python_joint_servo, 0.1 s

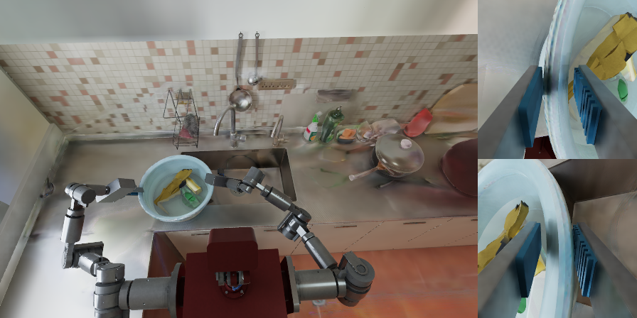R joints 162 -109 35 54 -147 61 66, 521 94 353, 57 51 -64, 12 -82 -55, 24. L joints -117 -45 93 -108 -72 96 -42, 454 432 358, 37 -44 -82, 18 -83 52, 24. Camera -97 -2 1413, 56 -3 -83, -5 -100 1
right.servo_j([2.822, -1.908, 0.605, 0.938, -2.558, 1.068, 1.152])
right.gripper.move(0.024)
left.servo_j([-2.045, -0.783, 1.622, -1.892, -1.258, 1.672, -0.731])
left.gripper.move(0.024)

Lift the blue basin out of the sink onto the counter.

right.servo_j([2.810, -1.902, 0.606, 0.947, -2.560, 1.045, 1.147])
right.gripper.move(0.020)
left.servo_j([-2.028, -0.791, 1.608, -1.914, -1.251, 1.658, -0.742])
left.gripper.move(0.020)
